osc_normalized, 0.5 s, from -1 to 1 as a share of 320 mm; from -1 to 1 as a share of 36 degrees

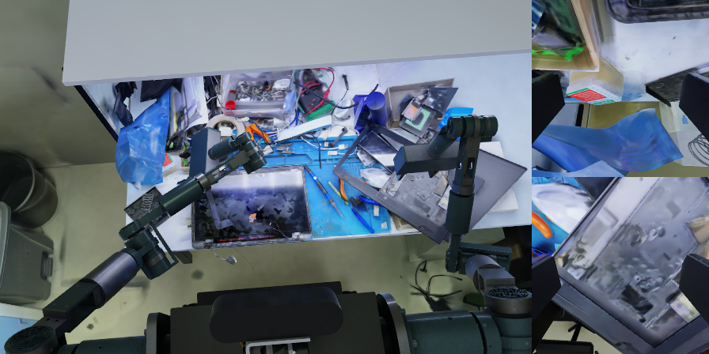R 424 -417 131, 1 0 -100, 2 -100 0, 80. L 519 225 55, 6 65 -76, -100 9 -1, 80. Camera 7 12 1297, 35 -2 -94, -8 -100 -1

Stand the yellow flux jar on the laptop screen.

[0.000, 0.000, 0.000, 0.000, 0.000, 0.000, -1.00, 0.023, 0.015, 0.007, 0.062, 0.001, -0.058, -1.00]
